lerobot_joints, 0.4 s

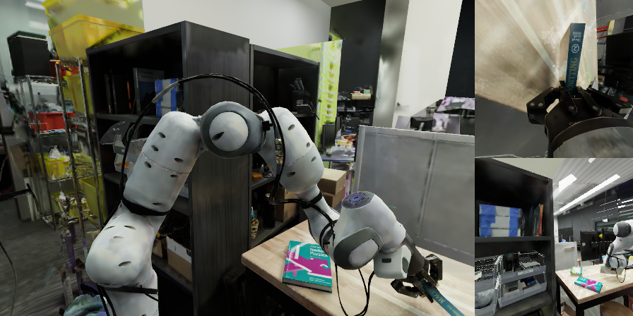R joints -59 26 -4 -119 -3 187 94, 339 -658 94, 27 -58 -77, 35 -68 64, 21. Camera -369 -431 580, 89 40 -23, 41 -91 0
{"j1.pos": -59.2, "j2.pos": 26.2, "j3.pos": -3.7, "j4.pos": -118.8, "j5.pos": -3.0, "j6.pos": 187.4, "j7.pos": 93.8, "grip.pos": 24}

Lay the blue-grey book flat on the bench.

{"j1.pos": -58.5, "j2.pos": 28.9, "j3.pos": -3.5, "j4.pos": -118.3, "j5.pos": -2.0, "j6.pos": 189.2, "j7.pos": 94.4, "grip.pos": 0}
